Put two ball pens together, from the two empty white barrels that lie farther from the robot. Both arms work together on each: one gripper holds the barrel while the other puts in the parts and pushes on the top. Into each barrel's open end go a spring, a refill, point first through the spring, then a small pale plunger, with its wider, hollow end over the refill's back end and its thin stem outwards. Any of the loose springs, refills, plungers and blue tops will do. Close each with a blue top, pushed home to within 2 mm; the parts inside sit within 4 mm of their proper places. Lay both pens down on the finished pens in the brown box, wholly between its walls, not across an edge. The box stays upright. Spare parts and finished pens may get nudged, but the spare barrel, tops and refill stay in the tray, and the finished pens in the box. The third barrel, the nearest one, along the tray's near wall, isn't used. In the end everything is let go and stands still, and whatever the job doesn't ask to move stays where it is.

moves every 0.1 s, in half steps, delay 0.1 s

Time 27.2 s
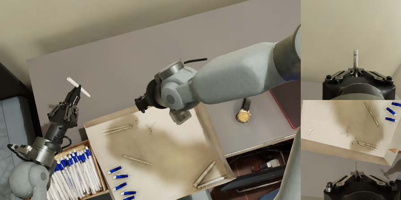C574 R481768322461590518426481435004e569628305 L443758330537505593582451470009e427746175

R425426522521478522498
R422428519519478521498
R421430521519478521498
R417432522521478522498e504504501
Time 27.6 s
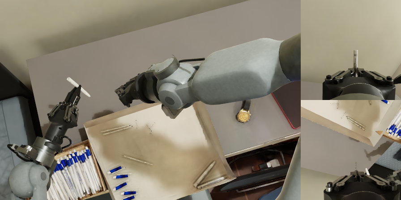C574 R465754326444580522441481421004e570625304 L443758330537505593582451470009e427746175

R417434524521478522498e499508504
R426448520517482519498
R436460519514486515498
R441468512512486512498
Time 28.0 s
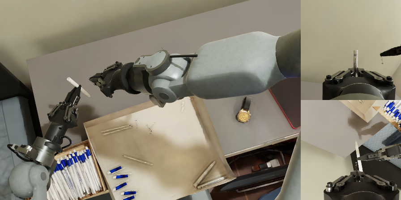C574 R449742330430568523456484412004e569627305 L443758330537505593582451470009e427746175

R443476512512486512498
R449488512510488510498
R458494509508492510498
R464494506507492507498
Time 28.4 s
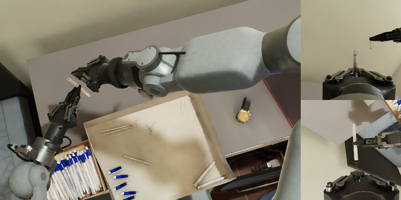C574 R439739333423560522465488407004e564629307 L443758330537505593582451470009e427746175

R477496504503494505498
R483502505
R487510504502498502498
R488512500
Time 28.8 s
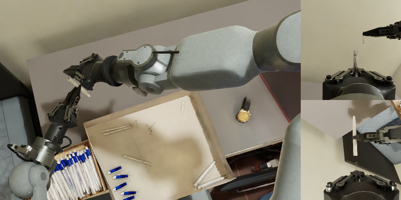C574 R435739333421557520468489406004e562631308 L443758330537505593582451470009e427746175

R489510502502498500498
R487510502
R487508502504498503498
R492508501
